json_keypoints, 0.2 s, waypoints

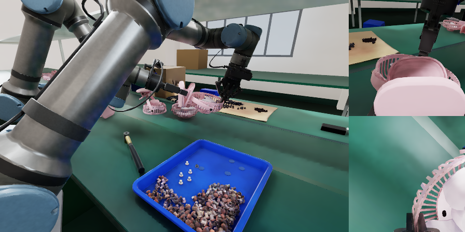R 744 -144 151, -21 20 -96, -83 48 28, 6. L 581 -65 196, 88 -32 -36, -29 -95 14, 80. Camera 162 -717 365, 46 82 -34, 87 -49 0
{"right": {"points": [768.8, -167.5, 266.3, 754.9, -150.0, 147.7, 733.0, -137.5, 155.0]}, "left": {"points": [475.9, -26.8, 238.5, 566.8, -112.7, 202.8, 595.6, -17.8, 188.4]}}

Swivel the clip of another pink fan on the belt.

{"right": {"points": [771.8, -166.1, 263.5, 753.2, -145.8, 146.3, 736.5, -136.3, 152.3]}, "left": {"points": [470.2, -26.5, 223.3, 573.3, -91.2, 201.3, 581.7, -39.5, 171.3]}}
